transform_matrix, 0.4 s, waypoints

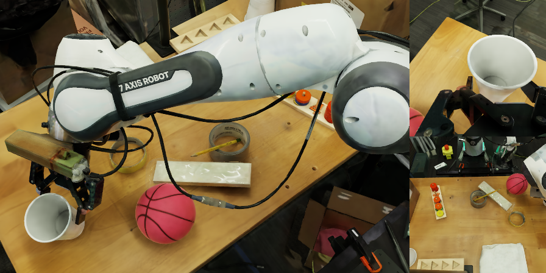R 542 425 89, -32 50 -81, 86 51 -2, 75. Camera 95 401 876, 46 -32 -83, -57 -82 0
matrix: -0.400 0.860 -0.317 0.542 0.703 0.510 0.496 0.425 0.588 -0.024 -0.808 0.089; gripper: 0.075

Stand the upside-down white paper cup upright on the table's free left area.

matrix: -0.293 0.864 -0.409 0.544 0.507 0.504 0.700 0.429 0.811 -0.002 -0.585 0.082; gripper: 0.074
